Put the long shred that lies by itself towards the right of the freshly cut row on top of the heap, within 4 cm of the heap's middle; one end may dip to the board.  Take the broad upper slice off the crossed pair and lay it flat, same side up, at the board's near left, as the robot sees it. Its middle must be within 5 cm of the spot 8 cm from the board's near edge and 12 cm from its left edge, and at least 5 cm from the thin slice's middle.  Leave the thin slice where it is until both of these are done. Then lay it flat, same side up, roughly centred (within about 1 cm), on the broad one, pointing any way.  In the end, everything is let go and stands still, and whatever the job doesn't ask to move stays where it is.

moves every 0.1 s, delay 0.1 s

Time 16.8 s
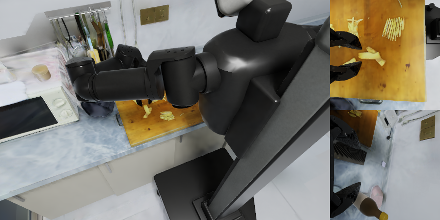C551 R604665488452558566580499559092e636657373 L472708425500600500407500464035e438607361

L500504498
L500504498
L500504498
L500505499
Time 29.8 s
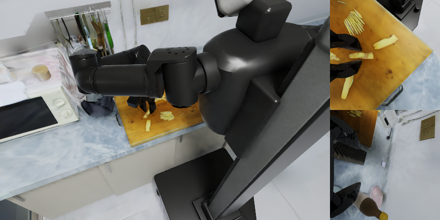C551 R604665488452558566580499559092e636657373 L476711416500600500409500542022e439605367

L501500499500500500492
L501500499500500500494
L501500500500500500494
L500500500500500500494
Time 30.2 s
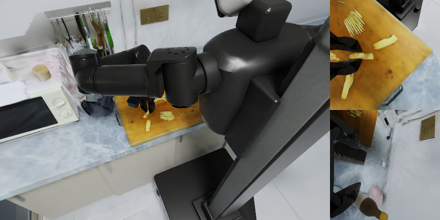C551 R604665488452558566580499559092e636657373 L476711416500600500409500542017e439604366

L500495500
L500490500
L499482497
L499476493
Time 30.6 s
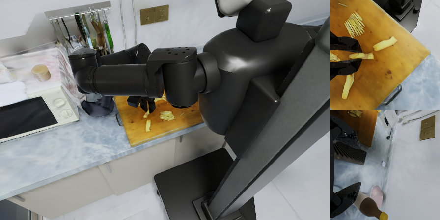C551 R604665488452558566580499559092e636657373 L477709415500600499409500542017e438604366

L499484496
L498494501
L499498501
L499498501
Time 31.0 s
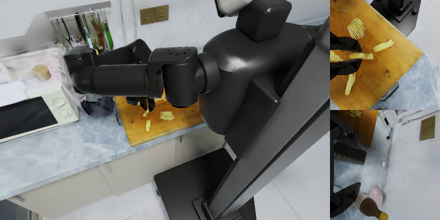C551 R604665488452558566580499559092e636657373 L477704413500600500409500542017e437601362

L499498501
L499499502
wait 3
L500502486501497500490e496498486
L503504457501489500490e491496460
L505505444498487499490e491495454
L504504464497493499490e496498475
L502501490
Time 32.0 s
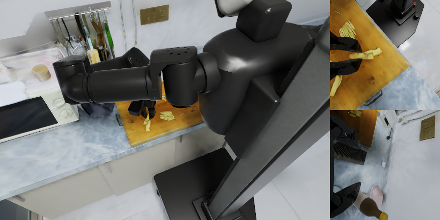C551 R604665488452558566580499559092e636657373 L477705400500600500405500530017e434600352

L501501498
L501501498
L501501499
L501501499
hold
L501504494
L501507490
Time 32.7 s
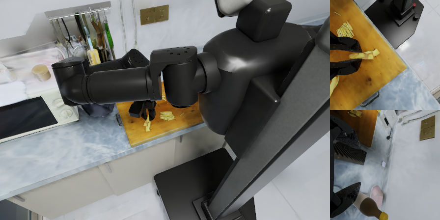C551 R604665488452558566580499559092e636657373 L477705398500600500404500529017e434600350

L501507488
L501507492
L501508494
L501506496
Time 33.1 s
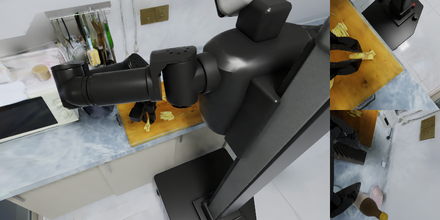C551 R604665488452558566580499559092e636657373 L478708395500600500404500529017e434600348

L501504497
L500504499
L500504499
L500503500
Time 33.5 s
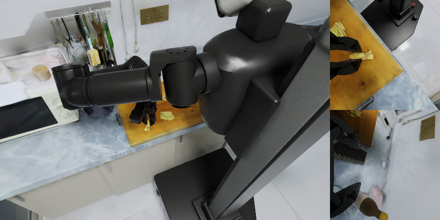C551 R604665488452558566580499559092e636657373 L478710394500600500404500529017e434601348

L500501500500500500514
L500501500500500500511
L500501500500500500509
hold
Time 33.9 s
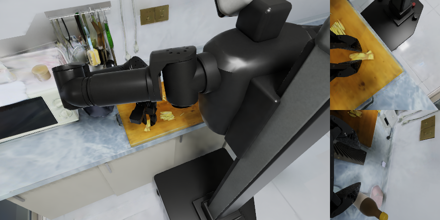C551 R604665488452558566580499559092e636657373 L478710395500600500404500529024e434601348

hold
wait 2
L500495500500500500510
L500490500500500500510
L499480501501501500524
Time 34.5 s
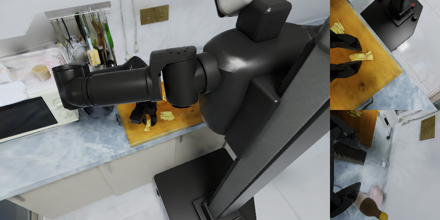C551 R604665488452558566580499559092e636657373 L478709394500600499404500529028e434601348

L498474502501501500520
L498483504501500501515
L498494504501500501507
L500498501
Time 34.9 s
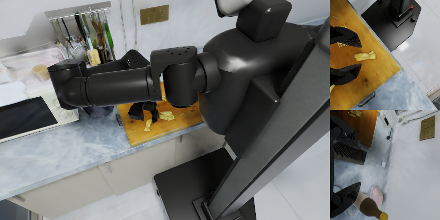C551 R604665488452558566580499559092e636657373 L478703394500600500404500529048e434598346

L500498501
hold
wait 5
L499479496500500500527
L498458491500500500527
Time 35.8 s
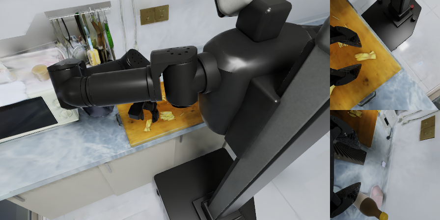C551 R604665488452558566580499559092e636657373 L478701393500600499404500530051e434598345

L493452487502500500539
L491454481502500500527
L494473488501499501517
L497492499501499501508
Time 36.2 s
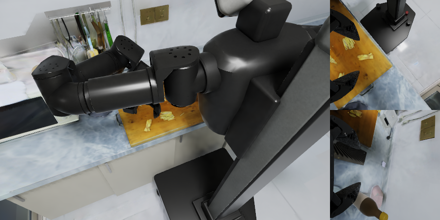C551 R604665488452558566580499559092e636657373 L476683387500600500404500530088e433592335

hold
hold
hold
hold
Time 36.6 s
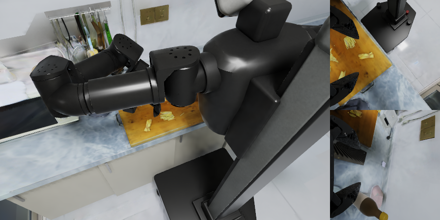C551 R604665488452558566580499559092e636657373 L476682387500600500404500529091e433591334

hold
hold
hold
hold
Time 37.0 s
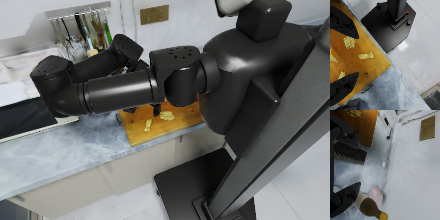C551 R604665488452558566580499559092e636657373 L476682387500600500404500529091e433591334

hold
hold
hold
hold
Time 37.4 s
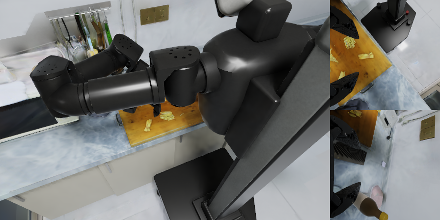C551 R604665488452558566580499559092e636657373 L476682387500600500404500529091e433591334

hold
hold
hold
hold
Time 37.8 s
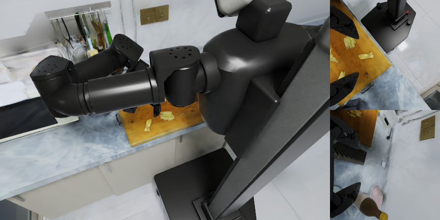C551 R604665488452558566580499559092e636657373 L476682387500600500404500529091e433591334

done
